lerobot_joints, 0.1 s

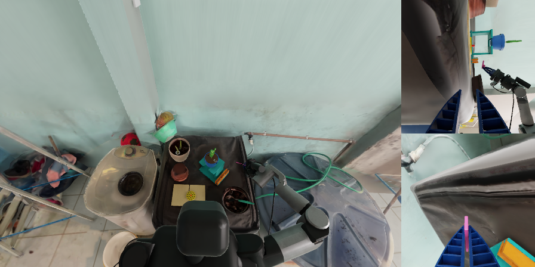R joints -54 -90 49 -108 -70 46 59, 524 -323 97, 64 8 -76, -75 29 -60, 5. L joints 70 21 -16 -115 -24 -58 -12, 102 131 3, 90 -44 -1, -1 -3 100, 21. Camera -51 -15 1063, 67 0 -75, 2 -100 1
{"right_j1.pos": -54.5, "right_j2.pos": -89.9, "right_j3.pos": 48.6, "right_j4.pos": -107.6, "right_j5.pos": -69.6, "right_j6.pos": 45.9, "right_j7.pos": 59.2, "right_grip.pos": 5, "left_j1.pos": 70.4, "left_j2.pos": 20.8, "left_j3.pos": -16.3, "left_j4.pos": -114.7, "left_j5.pos": -23.7, "left_j6.pos": -57.6, "left_j7.pos": -12.3, "left_grip.pos": 20}

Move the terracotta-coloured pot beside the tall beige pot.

{"right_j1.pos": -58.3, "right_j2.pos": -86.3, "right_j3.pos": 48.5, "right_j4.pos": -103.2, "right_j5.pos": -77.6, "right_j6.pos": 54.7, "right_j7.pos": 56.9, "right_grip.pos": 1, "left_j1.pos": 70.4, "left_j2.pos": 20.8, "left_j3.pos": -16.3, "left_j4.pos": -114.7, "left_j5.pos": -23.7, "left_j6.pos": -57.6, "left_j7.pos": -12.3, "left_grip.pos": 19}
